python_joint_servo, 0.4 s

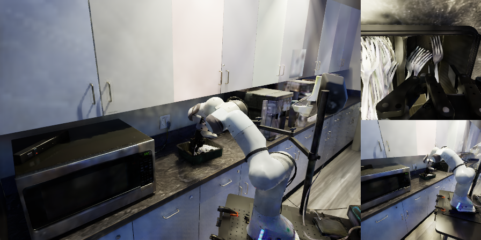R joints -29 50 -35 -79 49 111 -40, 476 -538 275, 24 23 -94, 58 74 33, 30. Camera 111 872 999, 30 -90 -32, -95 -32 0
arm.servo_j([-0.514, 0.864, -0.613, -1.377, 0.851, 1.933, -0.703])
arm.gripper.move(0.030)

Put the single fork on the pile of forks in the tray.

arm.servo_j([-0.522, 0.868, -0.595, -1.380, 0.854, 1.938, -0.684])
arm.gripper.move(0.031)
